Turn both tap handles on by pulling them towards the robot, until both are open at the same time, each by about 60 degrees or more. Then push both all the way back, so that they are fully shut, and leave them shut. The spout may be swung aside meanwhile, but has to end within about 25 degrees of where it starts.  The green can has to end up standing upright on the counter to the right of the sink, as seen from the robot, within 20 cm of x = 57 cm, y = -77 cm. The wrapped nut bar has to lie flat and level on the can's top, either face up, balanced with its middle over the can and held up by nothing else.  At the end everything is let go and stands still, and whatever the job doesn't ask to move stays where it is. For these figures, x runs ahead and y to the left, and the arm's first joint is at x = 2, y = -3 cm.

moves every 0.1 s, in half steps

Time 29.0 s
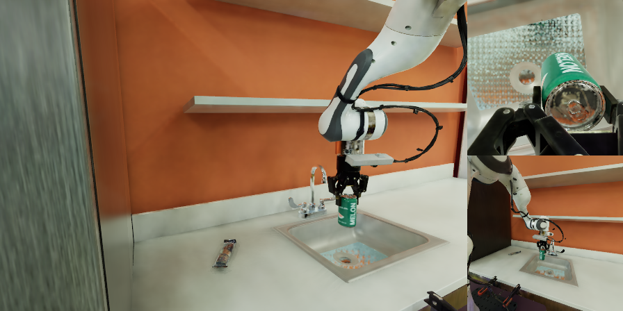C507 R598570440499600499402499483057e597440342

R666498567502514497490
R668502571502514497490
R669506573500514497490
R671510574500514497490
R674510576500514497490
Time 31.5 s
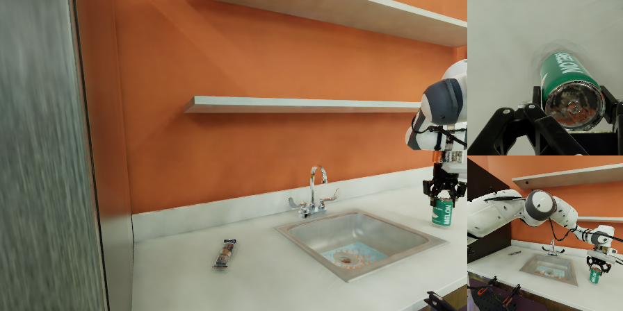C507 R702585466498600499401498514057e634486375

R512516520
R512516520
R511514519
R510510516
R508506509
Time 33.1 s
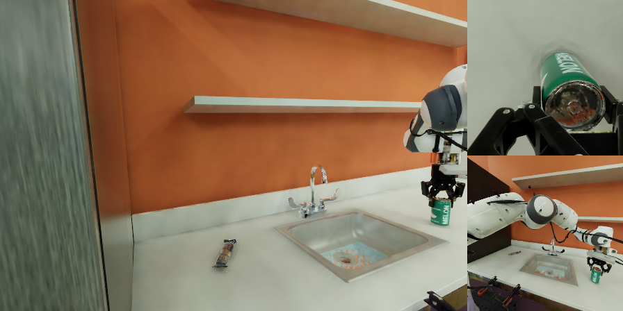C507 R703586469500600500401500515058e635489376

R499504494499500502526
R499504494499500502526
R497500498500500500520
R495470503502500501511
R493444505
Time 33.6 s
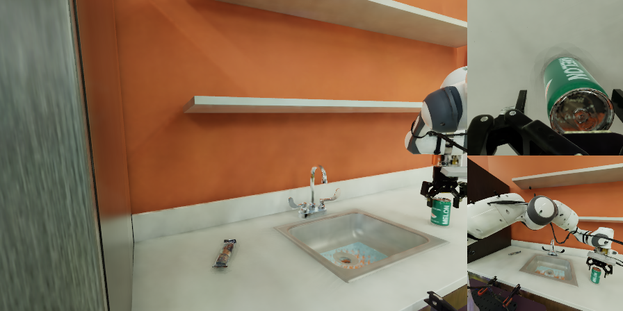C507 R704588468500600499401500515083e635489375

R493404505
R491370498
R456368485
R423382475
R370432458
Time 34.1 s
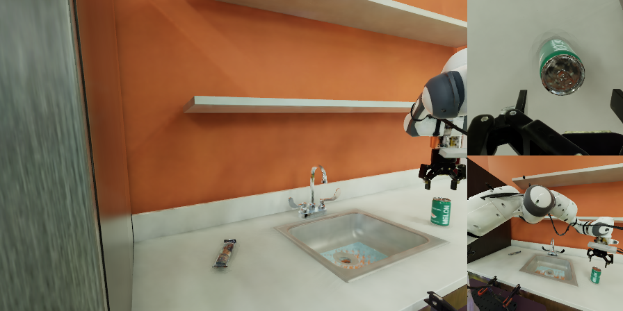C507 R701570471501600502401501515083e632480373

R327478442495500503500
R304508432
R297520421
R299520413
R305514408
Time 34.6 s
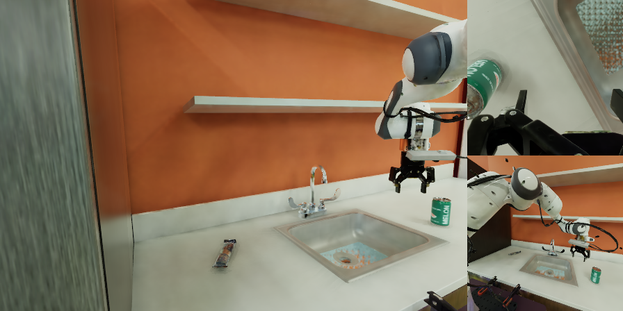C507 R667573467501600500401501514083e616463368

R309510406500504503500
R313508408
R313508411
R315510415
R318508418
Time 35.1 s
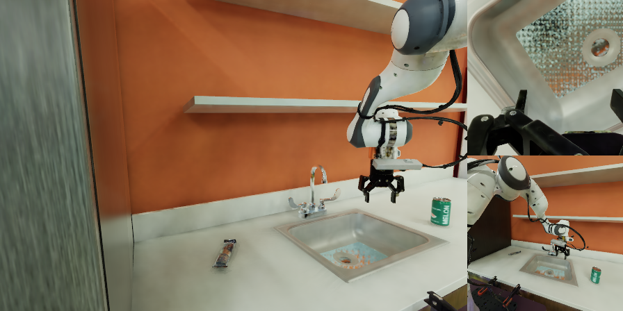C507 R632578458500600500401500514083e603453360

R321508420
R324504423502504501500
R327504425
R329502426
R331500427
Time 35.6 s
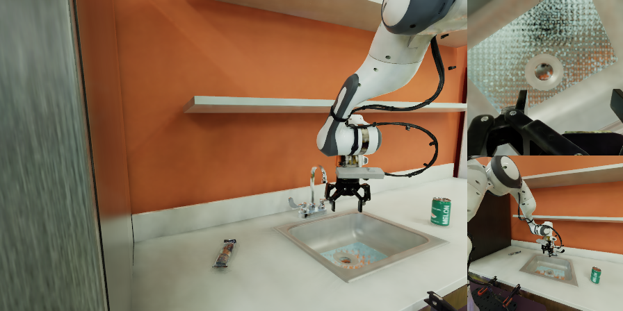C507 R596582449500600500401500514083e593448354

R332498429500506500500
R334498433
R336496434
R337496438
R339496439
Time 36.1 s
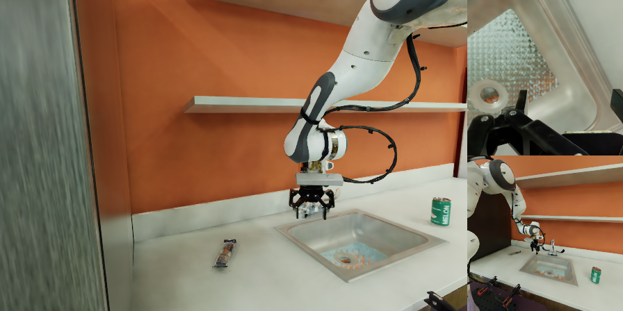C507 R561584440500600500401500515083e583447350

R339496442
R341496446
R339498452
R339500459
R338504464498506499500
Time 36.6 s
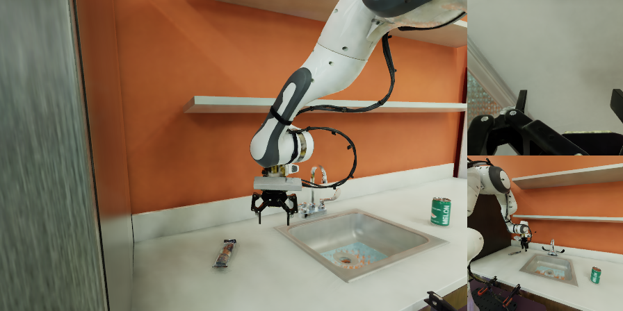C507 R527583430499600501401499516083e573448346

R336508465497506498500
R336508465497506498500
R348508470497504495500
R360508474497504495500
R398508484497504495500
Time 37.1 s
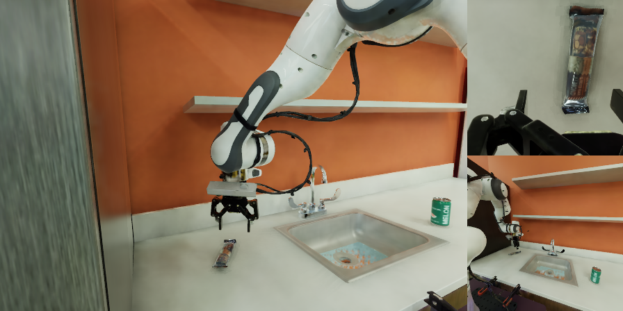C507 R495584422498600501401498517083e562454346

R429506493497504495500
R469504501497504495500
R492502504497502495500
R505500504
R508498499
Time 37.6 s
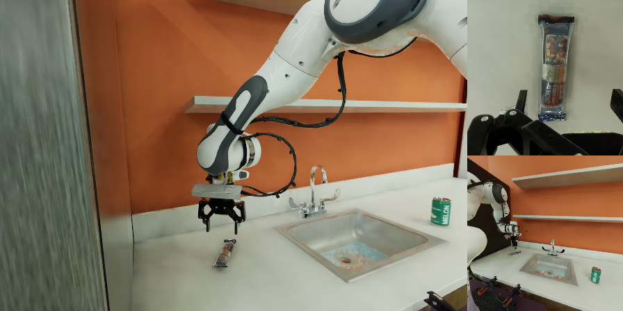C507 R487585422498600501402498517083e558458347

R510498497
R510498497
R508498499
R507498501
hold
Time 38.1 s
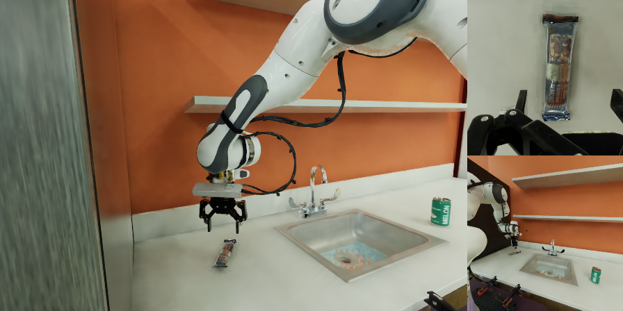C507 R489585422500600500402500518083e558458347

hold
hold
hold
hold
hold
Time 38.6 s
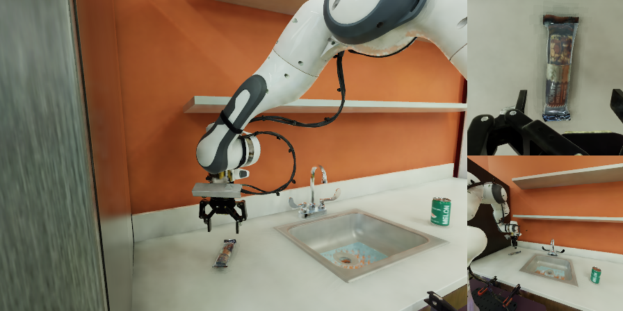C507 R489585422501600500402501518083e557458347

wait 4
R501520498
R501540498499502502500
R503562500500504503500
R500578503
R498576503
R498568503
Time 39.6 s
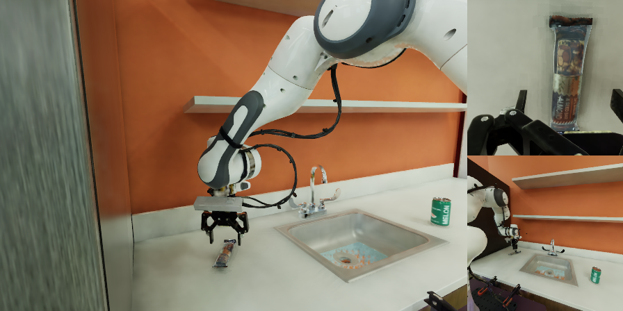C507 R490596421502600499402502519083e555462350

R495552503
R493540505
R491522505501504506500
R489510507501504506500
R489502507
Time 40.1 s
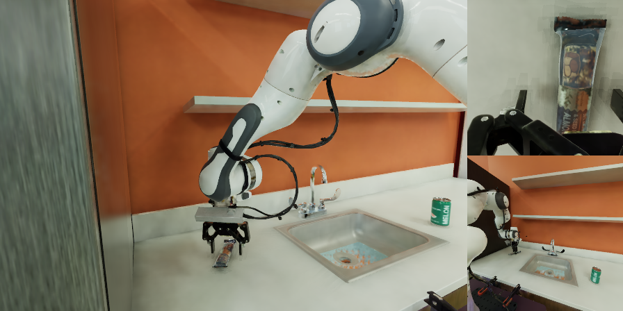C507 R491602421502600500402502519083e553466352

R489500507
R491500505
R492500504
R492502504
R496502502
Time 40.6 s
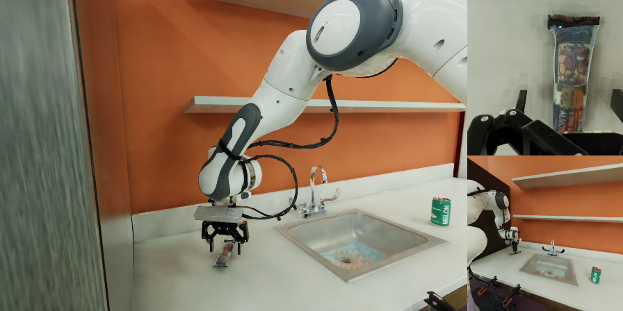C507 R490602421500600500402500521083e553466352

hold
hold
hold
hold
hold
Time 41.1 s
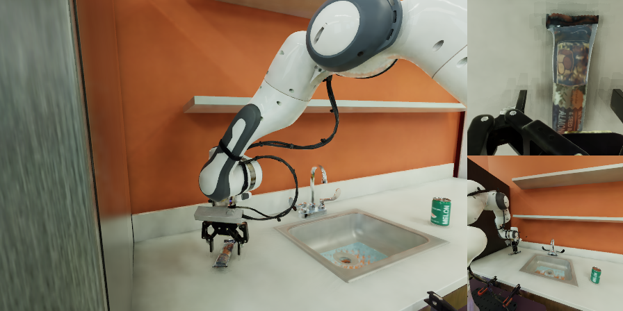C507 R490602422500600500402500521083e553466352

hold
hold
hold
hold
hold
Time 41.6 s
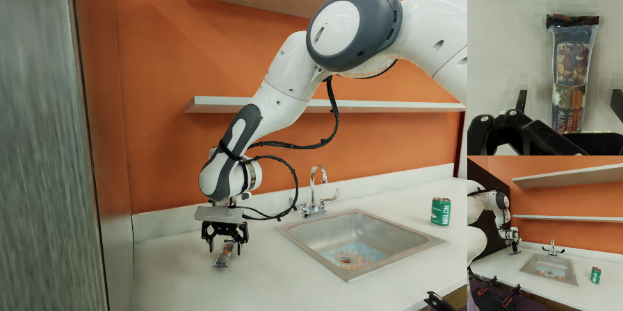C507 R489602421500600500402500520083e553466352

hold
R500498500500500500460
R500498500500500500460
R500498500500500500460
R500498500500500500460
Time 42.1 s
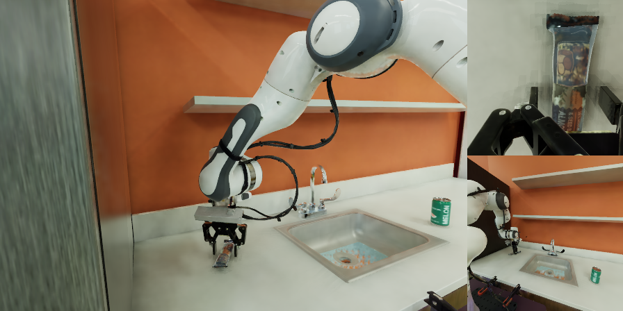C507 R489602421500600500402500520058e553466352

R500498500500500500460
R500498500500500500460
R500498500500500500460
R500498500500500500463
R501500498500500500468
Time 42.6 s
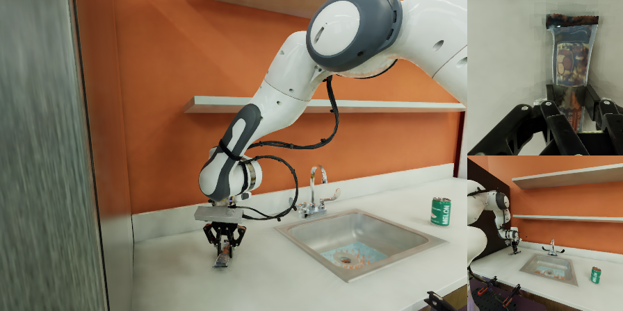C507 R489602422500600500402500520032e553466352

R501500498500500500468
R501476498500500500468
R501454498
R519418502
R539390503
R597402510
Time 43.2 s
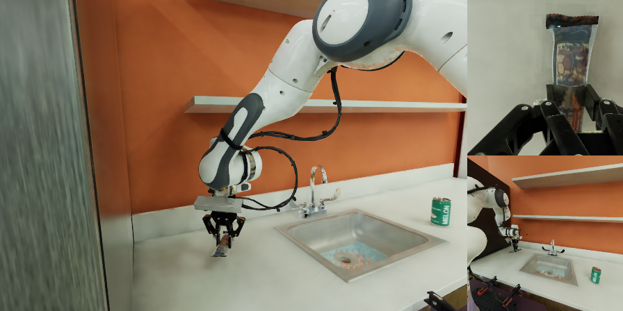C507 R490593424498600501402498520032e556462351

R651426515
R693458517
R710478515
R705486514
R697486512
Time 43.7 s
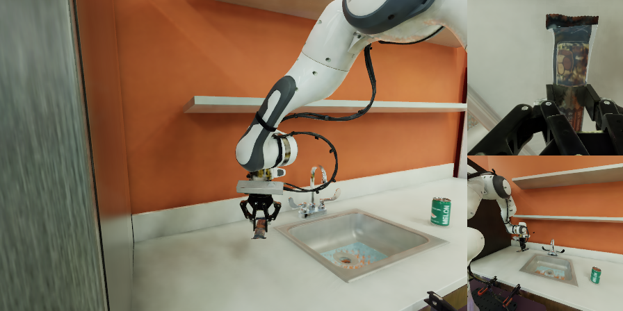C507 R523587432500600500402500521032e570452350

R689484512
R685482514
R684480515
R683478517
R682476518
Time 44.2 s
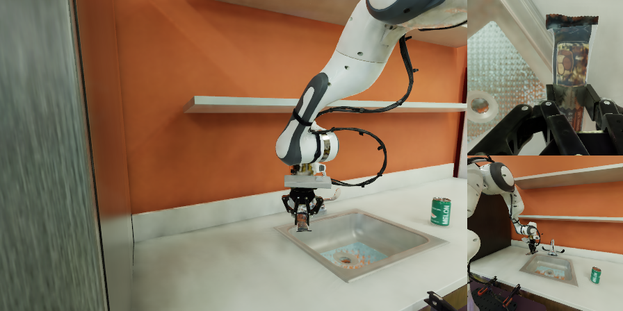C507 R559585439500600499402500521032e582447350

R679476519
R678474520
R676472519
R676468519
R673466519
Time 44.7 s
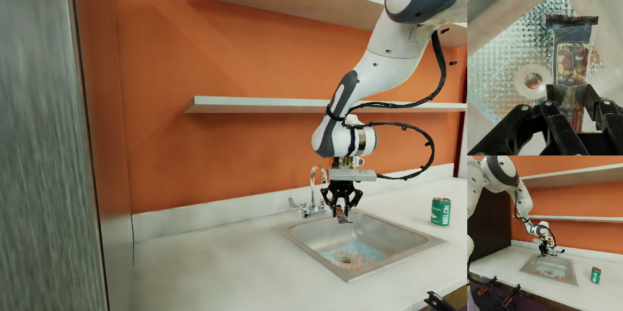C507 R595582445500600501402500521032e593446351

R671460523
R670456527
R669452531
R669450534
R672452537
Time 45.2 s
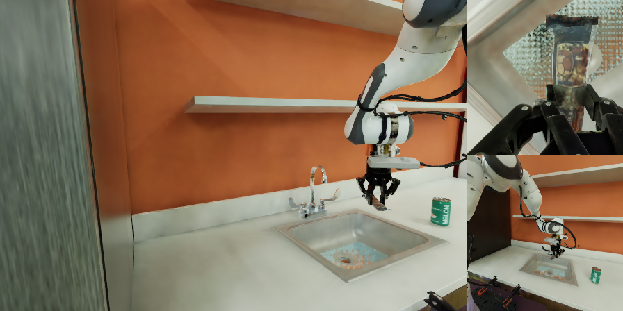C507 R629573450499600502402499521032e603446352

R673456539
R675466543
R676472547
R680486553
R682496557
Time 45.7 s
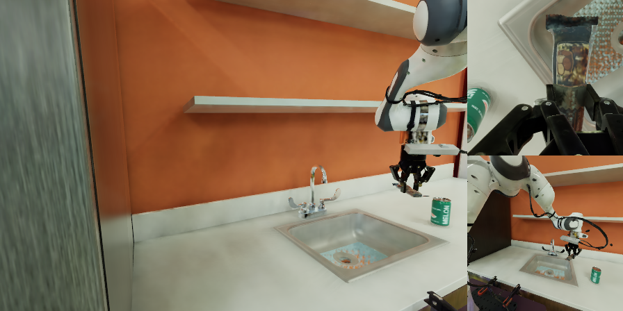C507 R663564455499600502402498521032e613452357

R683512562
R683526568494498498490
R671536571494498498490
R658542571
R620540561
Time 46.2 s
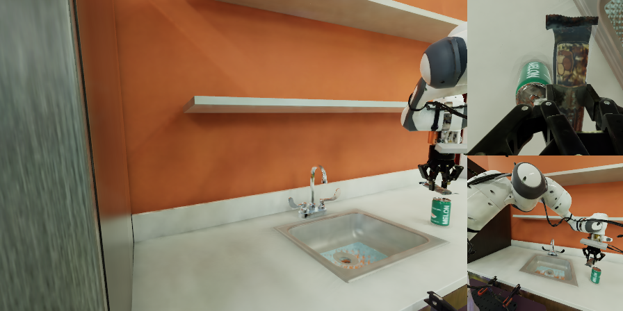C507 R695567463499600501402499521032e627468368

R586532553
R547522540
R522510530
R508502522
R504500514
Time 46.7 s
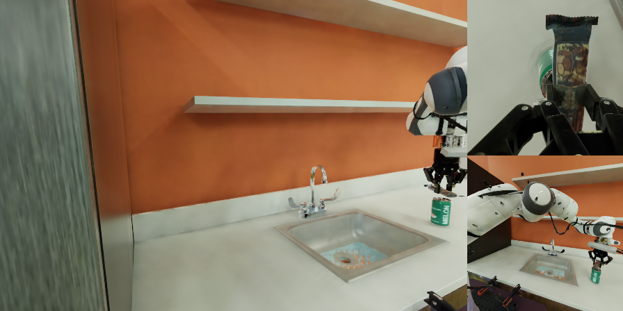C507 R702571468499600500402499519032e634481372

R505498509
R508496506
R506496502
R503496500
hold
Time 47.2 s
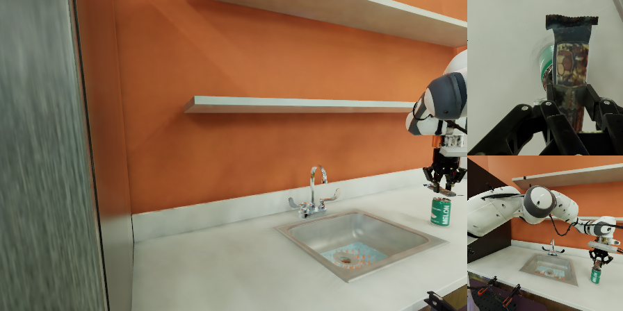C507 R703571469499600500402499519032e635483373

hold
R498500496
R498500496
R498500496
R498500496
R498500496
R498500496
R498500496
R498508496
R498516496
R500524497
